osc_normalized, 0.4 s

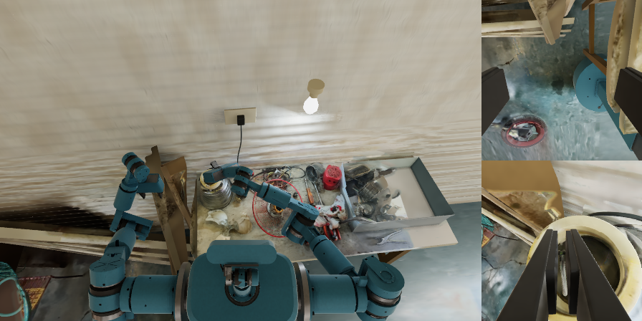R 576 161 223, 41 58 -70, 57 -76 -30, 5. L 464 418 213, 1 -2 -100, -1 -100 2, 72. Camera -155 -5 1405, 56 1 -83, 0 -100 -1

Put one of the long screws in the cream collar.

[0.030, 0.050, -0.076, 0.000, 0.000, 0.000, 0.92, 0.000, 0.000, 0.000, 0.000, 0.000, 0.000, -1.00]
